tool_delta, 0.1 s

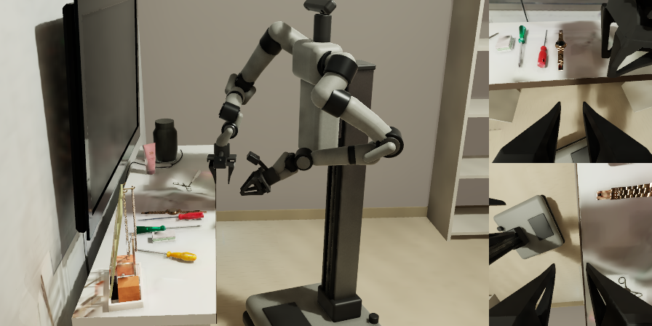R -80 742 1850, 0 100 -9, -100 0 4, 44. L -3 752 1781, -86 51 3, 3 0 100, 31. Base. Camera 824, 0 34 94, 100 0 0

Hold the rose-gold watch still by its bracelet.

R500500500500500500501 L500500500500500500501 B510498503
